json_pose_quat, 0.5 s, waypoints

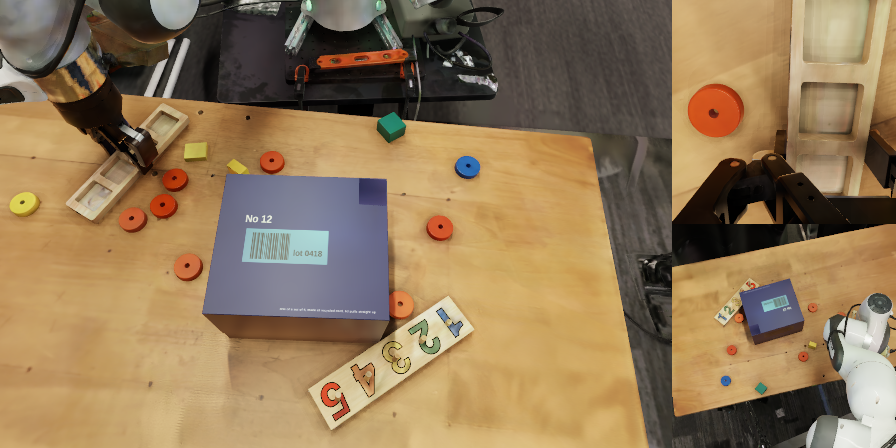R 463 -333 17, -2 -1 -100, 50 86 -2, 53. Camera 847 -32 556, -45 1 -89, 2 100 1
{"arm": {"position": [0.463, -0.333, 0.017], "rotation": [0.007, -0.260, -0.966, 0.009], "gripper": 0.053}}

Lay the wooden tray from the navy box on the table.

{"arm": {"position": [0.458, -0.330, 0.013], "rotation": [0.001, -0.264, -0.965, 0.004], "gripper": 0.014}}
